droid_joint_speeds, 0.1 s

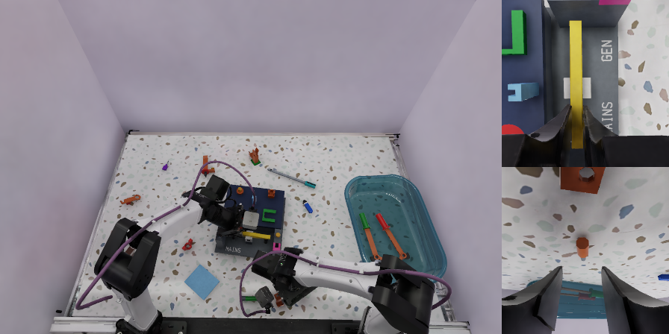R joints 64 93 55 -58 12 -59, 152 -135 52, 13 -19 -97, 83 55 0, 42. L joints -28 103 64 -31 41 63, 287 55 63, -8 -70 -71, -99 13 -1, 12. Camera -94 14 996, 56 1 -83, 1 -100 -1

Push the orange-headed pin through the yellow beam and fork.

[0.00, 0.00, 0.00, 0.00, 0.00, 0.00, 0.52, 0.00, 0.00, 0.00, 0.00, 0.00, 0.00, 1.00]
